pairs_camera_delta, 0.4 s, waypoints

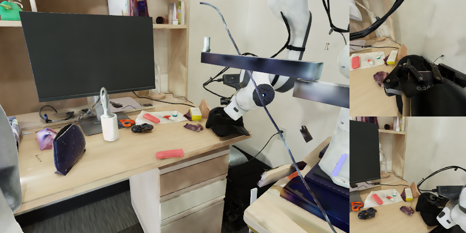R 262 -68 1007, -4 -1 100, 100 -4 4, 51. Camera 446, 0 -93 -37

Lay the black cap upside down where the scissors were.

position x=+4 y=+11 z=-10 rotation rx=-1.4 ry=-1.7 rz=+0.5 grip=+1
